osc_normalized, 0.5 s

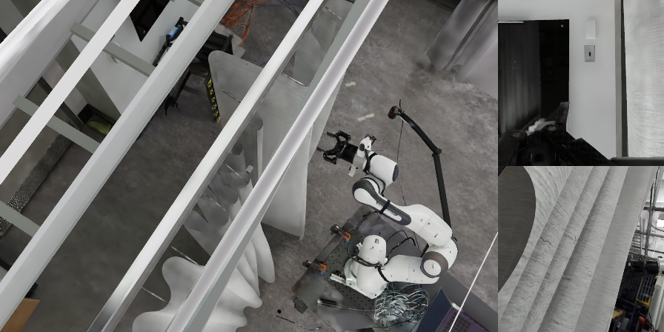R 502 -229 614, 94 14 -31, -15 99 1, 79. Camera 248 540 2854, 18 -20 -96, -75 -66 0

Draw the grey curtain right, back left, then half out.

[-0.405, -0.065, 0.002, 0.009, -0.004, -0.003, -1.00]
